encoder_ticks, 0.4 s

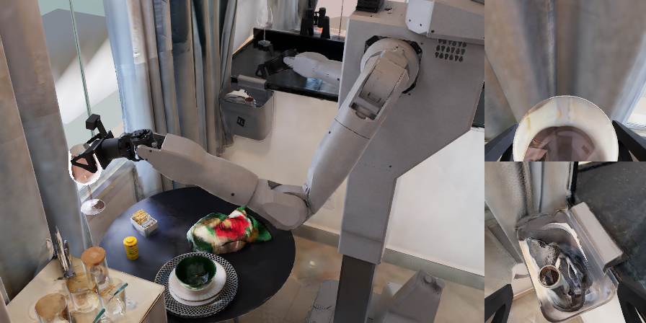R joints -9 -33 -9 77 -37 -37 -12, 671 -628 278, 75 -33 -57, -40 -91 -1, 88. L joints 21 25 18 -89 14 44 10, 736 573 516, 94 18 -30, 19 -98 1, 76. Torso joints -100. Base. Camera -199 1527 1349, 34 -75 -56, -91 -42 0
1950,1675,1947,2925,1623,1632,1914,88,2287,2332,2256,1037,2205,2550,2161,76,-100,0,0,2048

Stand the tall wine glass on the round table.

1950,1675,1947,2925,1623,1632,1914,90,2225,2274,2201,973,2205,2522,2121,71,-100,0,0,2048
